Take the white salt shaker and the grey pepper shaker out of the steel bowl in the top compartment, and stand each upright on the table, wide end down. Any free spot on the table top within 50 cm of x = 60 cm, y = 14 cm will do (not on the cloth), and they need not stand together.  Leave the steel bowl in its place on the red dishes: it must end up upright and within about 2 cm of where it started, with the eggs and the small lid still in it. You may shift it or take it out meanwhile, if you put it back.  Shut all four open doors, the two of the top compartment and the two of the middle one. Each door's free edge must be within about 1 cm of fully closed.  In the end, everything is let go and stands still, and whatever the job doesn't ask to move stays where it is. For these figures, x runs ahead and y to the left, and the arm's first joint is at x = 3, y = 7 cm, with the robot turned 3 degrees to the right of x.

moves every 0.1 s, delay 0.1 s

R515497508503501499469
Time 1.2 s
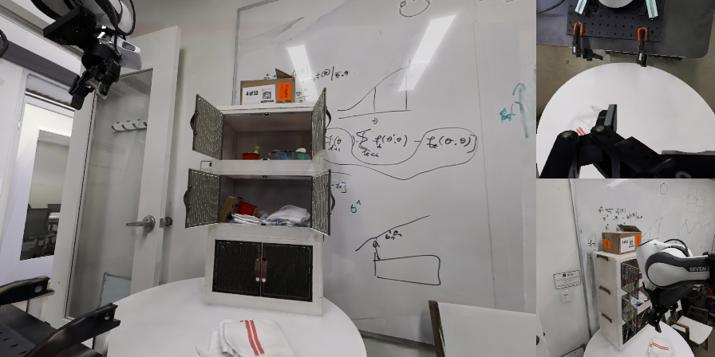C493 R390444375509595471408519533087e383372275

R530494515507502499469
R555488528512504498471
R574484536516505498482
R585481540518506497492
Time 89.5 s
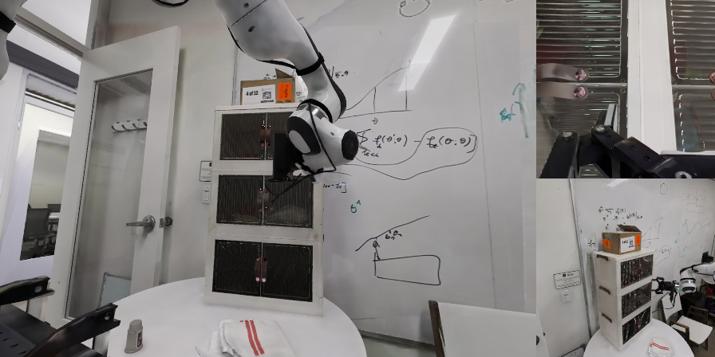C493 R503462452452501588500400501087e460404321

hold
hold
hold
hold
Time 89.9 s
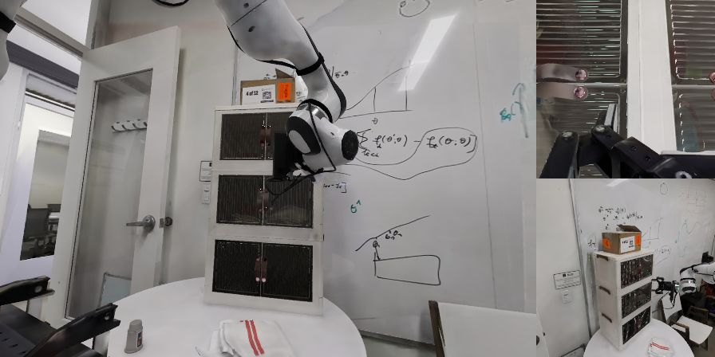C493 R503462452452501588501400501087e460404321

hold
hold
hold
hold
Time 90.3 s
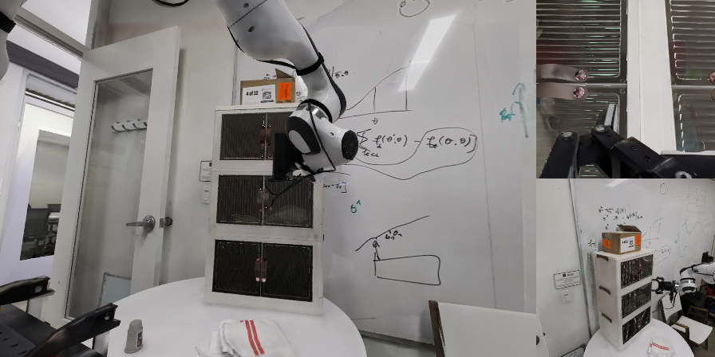C493 R503462452452500588501400501087e460404321

done
